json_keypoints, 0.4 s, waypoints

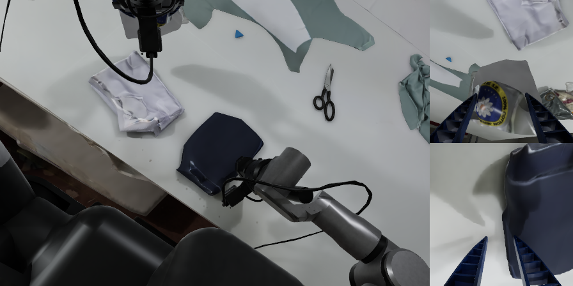R 358 -106 37, 10 3 -99, 26 96 5, 40. L 469 331 302, 31 12 -94, -66 74 -12, 74. Camera 117 92 862, 31 -8 -95, 53 -81 24
{"right": {"points": [345.7, -109.0, 155.8, 350.3, -134.3, 34.9, 366.1, -77.0, 38.1]}, "left": {"points": [431.6, 317.0, 414.9, 438.0, 366.2, 295.9, 500.1, 296.3, 307.7]}}

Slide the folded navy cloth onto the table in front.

{"right": {"points": [344.5, -107.7, 195.2, 348.0, -139.4, 73.6, 367.0, -67.2, 78.4]}, "left": {"points": [432.2, 336.4, 384.8, 438.9, 372.3, 267.2, 487.1, 347.6, 275.2]}}
